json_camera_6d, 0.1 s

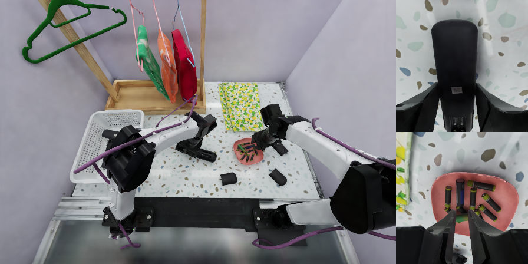R 276 59 693, 16 27 95, 32 90 -31, 16. L -24 91 712, -27 38 88, 32 -83 46, 50. Camera 703, 0 -47 -88
{"right": {"position": [0.276, 0.059, 0.693], "rotation": [0.934, -0.354, -0.053, 0.322, 0.895, -0.308], "gripper": 0.016}, "left": {"position": [-0.024, 0.091, 0.712], "rotation": [-0.905, -0.412, -0.104, 0.324, -0.829, 0.456], "gripper": 0.050}}

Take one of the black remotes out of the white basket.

{"right": {"position": [0.276, 0.059, 0.693], "rotation": [0.934, -0.353, -0.054, 0.321, 0.896, -0.308], "gripper": 0.015}, "left": {"position": [-0.024, 0.092, 0.715], "rotation": [-0.904, -0.415, -0.104, 0.328, -0.829, 0.453], "gripper": 0.007}}
